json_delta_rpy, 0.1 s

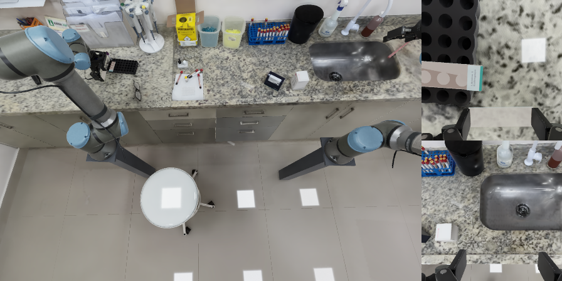R 363 -715 399, 47 2 -88, 2 -100 -1, 87. L 472 739 10, 0 0 -100, -100 -1 0, 75. Camera -309 27 1039, 32 2 -95, 2 -100 -1

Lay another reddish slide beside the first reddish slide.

{"left": {"position": {"x": 0.0, "y": -0.1, "z": 3.5}, "grip": 0.84}}
